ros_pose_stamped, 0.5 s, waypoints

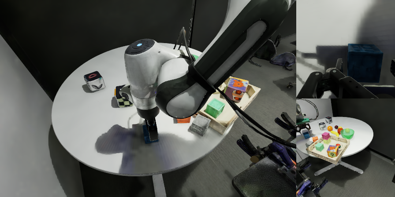R 462 416 54, -2 -2 -100, -96 28 1, 80. Camera 163 535 554, 65 -26 -71, -44 -90 -8
pose: {position: {x: 0.4623, y: 0.4165, z: 0.0539}, orientation: {x: 0.601, y: -0.799, z: 0.002, w: 0.014}}
gripper: {position: 0.0801}

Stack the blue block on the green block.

pose: {position: {x: 0.4656, y: 0.4209, z: 0.0346}, orientation: {x: 0.597, y: -0.802, z: -0.001, w: 0.002}}
gripper: {position: 0.0802}
